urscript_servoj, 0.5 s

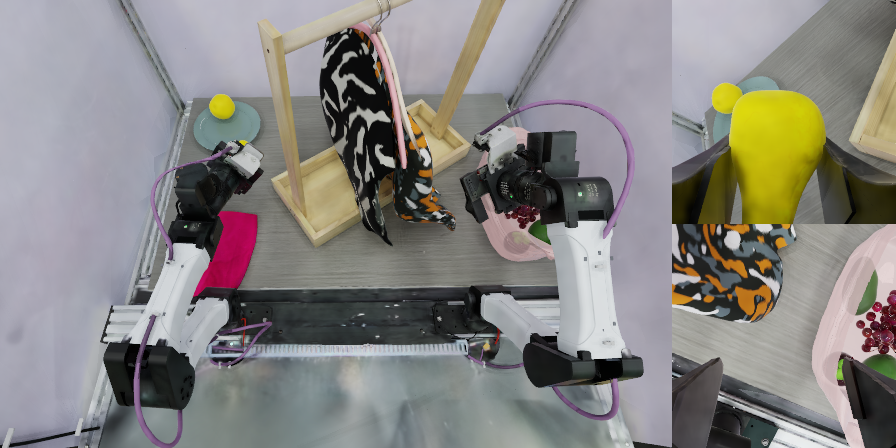R joints 1 53 76 -72 -11 -26, 201 -280 269, 63 20 -75, 47 -87 16, 86. L joints -4 46 34 4 16 35, 323 254 252, 93 -35 -13, -36 -76 -54, 49. Camera -193 33 902, 46 1 -89, 0 -100 -1
servoj([0.0185, 0.9296, 1.3224, -1.2554, -0.1861, -0.4548]) # right
rq_move(1) # right
servoj([-0.0658, 0.8007, 0.5974, 0.0724, 0.2864, 0.6125]) # left
rq_move(109) # left

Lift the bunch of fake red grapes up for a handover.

servoj([-0.1448, 0.9950, 1.2903, -1.1784, -0.2156, -0.4760]) # right
servoj([0.0087, 1.1179, 0.7224, 0.2456, 0.2529, 0.4135]) # left
rq_move(234) # left
